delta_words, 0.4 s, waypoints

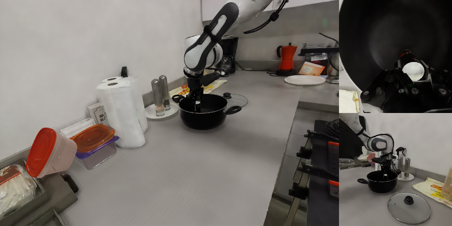R 98 369 789, 2 100 -2, -63 -1 -78, 41. Camera 437, -5 44 90, 99 12 0

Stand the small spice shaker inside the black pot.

R left 5 down 4 away 4 tipaway 1 tipleft 1 close 40
